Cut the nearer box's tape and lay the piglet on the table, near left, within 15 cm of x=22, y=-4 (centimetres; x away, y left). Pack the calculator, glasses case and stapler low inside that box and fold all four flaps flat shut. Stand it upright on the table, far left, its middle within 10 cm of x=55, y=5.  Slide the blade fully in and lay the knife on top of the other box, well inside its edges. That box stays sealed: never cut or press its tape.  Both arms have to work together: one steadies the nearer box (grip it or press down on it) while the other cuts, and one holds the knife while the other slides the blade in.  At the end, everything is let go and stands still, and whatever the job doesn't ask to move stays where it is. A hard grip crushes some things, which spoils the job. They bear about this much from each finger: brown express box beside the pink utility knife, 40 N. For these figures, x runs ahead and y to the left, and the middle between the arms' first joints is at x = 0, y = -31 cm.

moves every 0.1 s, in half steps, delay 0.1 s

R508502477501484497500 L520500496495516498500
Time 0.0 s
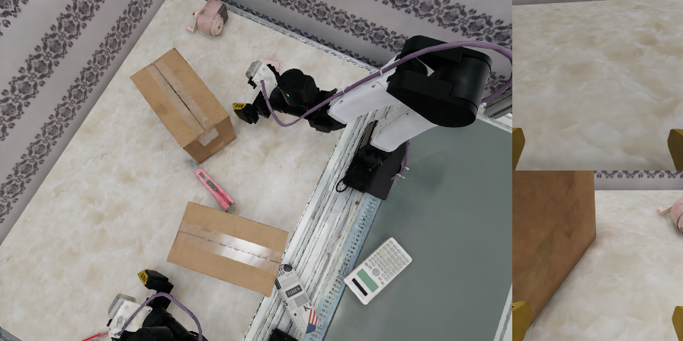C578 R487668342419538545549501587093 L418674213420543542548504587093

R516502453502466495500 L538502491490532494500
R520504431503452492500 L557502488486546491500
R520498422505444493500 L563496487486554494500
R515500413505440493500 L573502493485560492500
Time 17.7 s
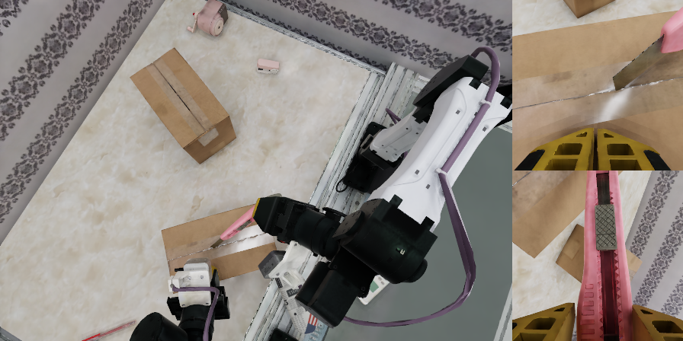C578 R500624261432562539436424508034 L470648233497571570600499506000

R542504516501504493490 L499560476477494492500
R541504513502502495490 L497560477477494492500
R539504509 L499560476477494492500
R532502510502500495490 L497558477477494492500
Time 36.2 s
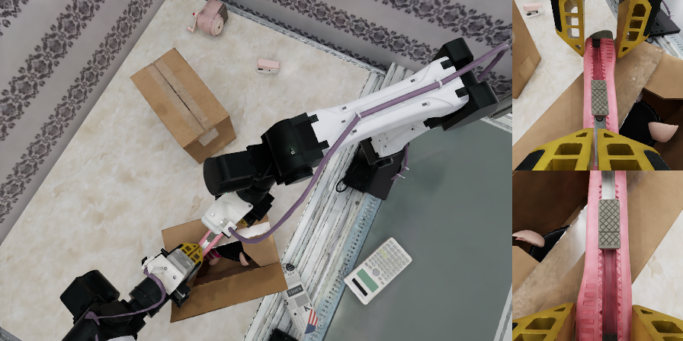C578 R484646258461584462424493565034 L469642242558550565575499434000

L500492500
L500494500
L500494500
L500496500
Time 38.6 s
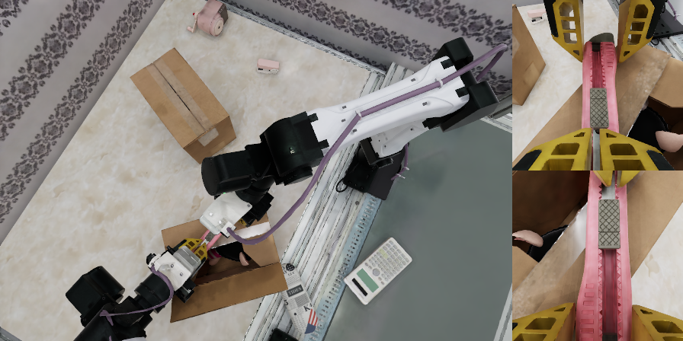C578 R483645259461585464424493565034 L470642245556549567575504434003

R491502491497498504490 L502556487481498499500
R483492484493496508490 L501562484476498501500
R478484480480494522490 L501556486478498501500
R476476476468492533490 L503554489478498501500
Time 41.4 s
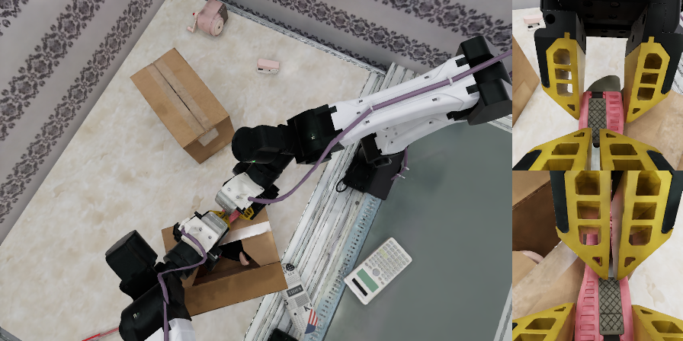C578 R484647260445560442426497567034 L481644258555549568577501437003

R491484482493490517490 L529556487484510495500
R492486484495492516490 L521540480491510496500
R492488484495492516490 L512528471494512497500
R492488484494492514490 L504516460494510494500
R493488486494492514490 L494506451491508491500
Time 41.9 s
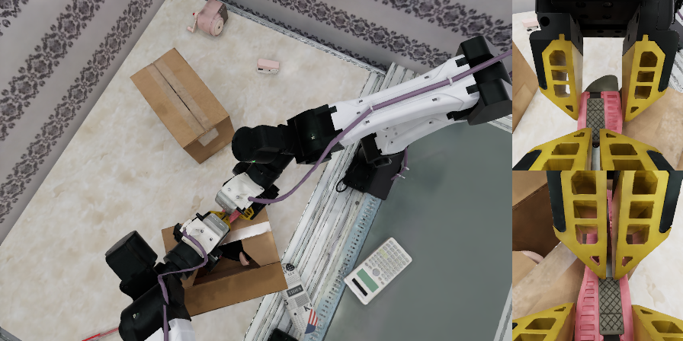C578 R484647260445560442426497567034 L482644257556549567575504434003

R493490486496492514490 L486496448491504491500
R497492486495492512490 L480494454490502494500
R502500487497492506490 L486496460492502493500
R508504489497494504490 L487500471494502494500
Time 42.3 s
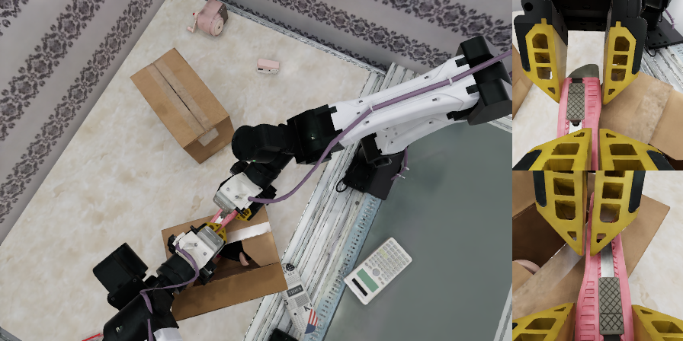C578 R482644259442556441426493567034 L480641251558549565574502433003

R510508493 L484504479494500494500
R509506495 L481504485497498495500
R507502496 L478504489497498495500
R507502496 L477506492497498495500
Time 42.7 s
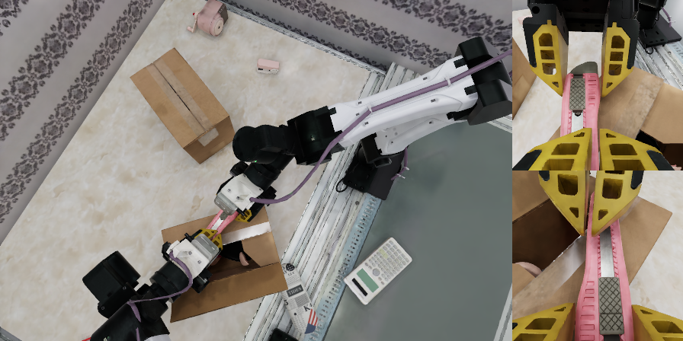C578 R482644259442554440425492566034 L478639249557550565574503433003

R507502496 L477508492497498495500
R507502496 L483512493496498493500
R505502497 L487514493495498491500
R506502499 L491514496495498491500
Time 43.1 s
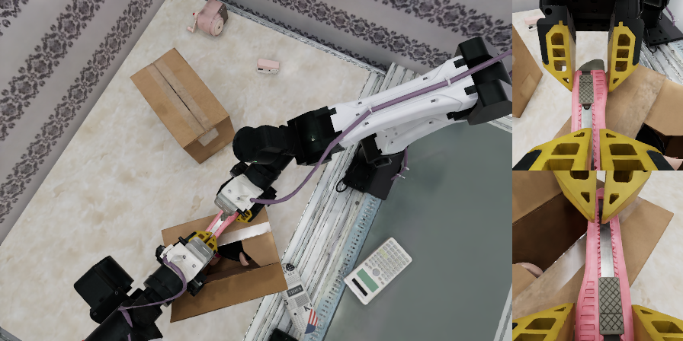C578 R482644258442554439425492565034 L476638248556550566575504434003

R504502500 L490514498495500491500
R504502500 L490514498495500491500
R504502500 L490514498495500491500
R504502500 L494514497496498493500
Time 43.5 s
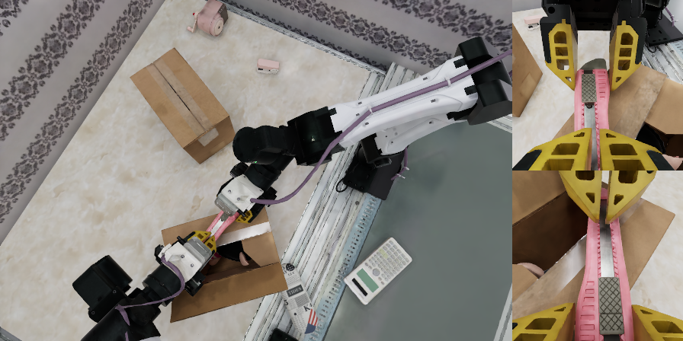C578 R482644258442554439424492565034 L475639248556550566575503434003

R503502501 L498506496
R504502503
R504502503 L502502499
R503502501 L502504499
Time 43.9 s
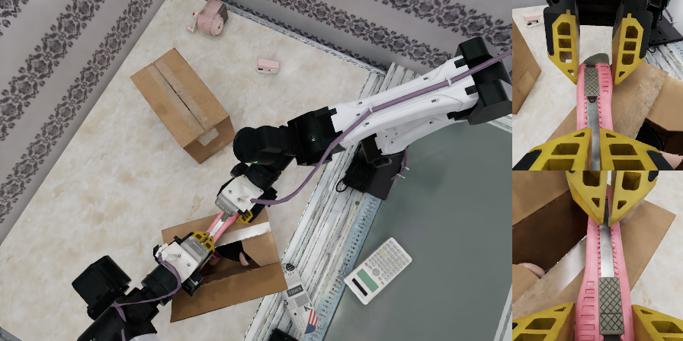C578 R483644258442554439424492565034 L474640248557549566575501434003

L501504497
L501504497
L501504497
L502504499
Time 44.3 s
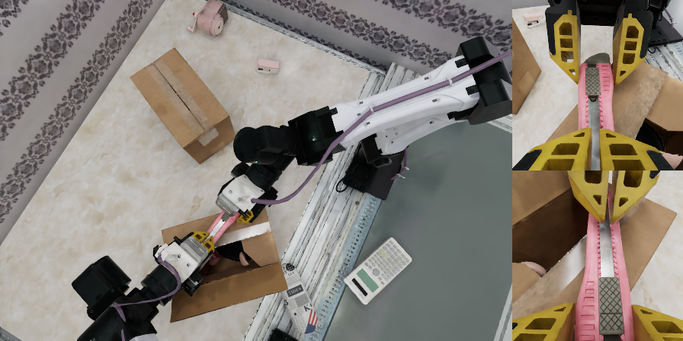C578 R483644258443555439424493565034 L474640248557549566575501434003

L502504499
L502504499
hold
hold
hold
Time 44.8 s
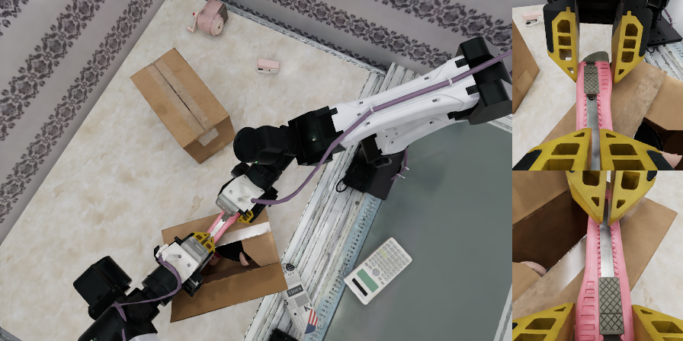C578 R483644258443555439424493565034 L475640247557549566575500434003

hold
R499492503501502497490 L500472491499502498500
R500484504500502496490 L500442479495502496500
R501478506500504496490 L500424475494502494500
R486454521498518501490 L494436485499502498500
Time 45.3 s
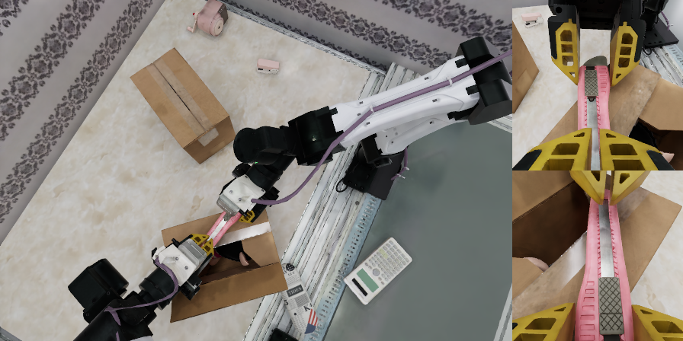C578 R484646258444557439424495565034 L474636246558549565575499434003

R470432536497532506490 L494462492500502500500
R457430555496546509490 L495482498
R451438569497556508490 L494490501
R450456581498562505490 L496490502
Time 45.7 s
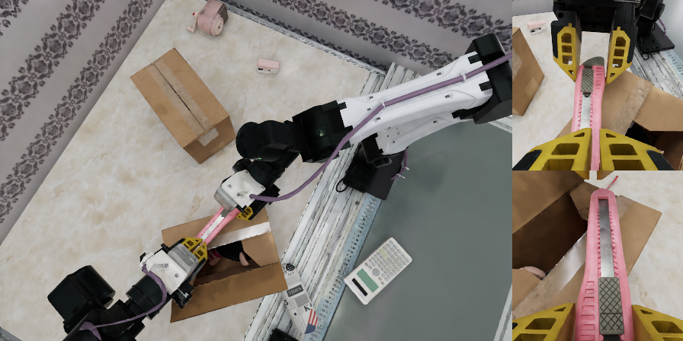C578 R483640261439556444430495571034 L473630245558549565575500434003

R447462589498568505490 L496492502
R448460593497570508490 L496490502
R448456595498570510490 L496492502
R448454598498570513490 L494496501500500504500
